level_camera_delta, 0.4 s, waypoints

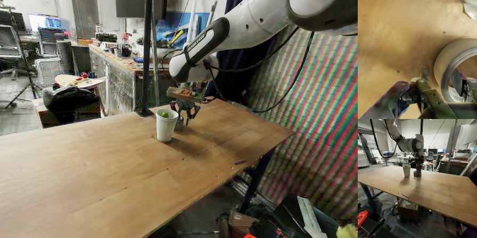R 61 374 726, 1 100 0, -96 1 28, 34. Camera 411, 5 45 89, 99 -11 0

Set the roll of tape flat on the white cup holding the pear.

R496502503499499501466
